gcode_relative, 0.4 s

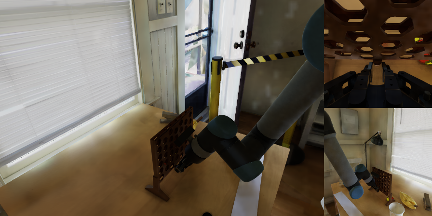R 642 -49 55, 54 -8 -84, -14 -99 0, 16. Camera 402 486 633, 43 -77 -47, -88 -46 -6

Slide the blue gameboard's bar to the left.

G91 G1 X-1.6 Y0.4 Z0.0 A0.0 B0.0 C0.0 S0.0
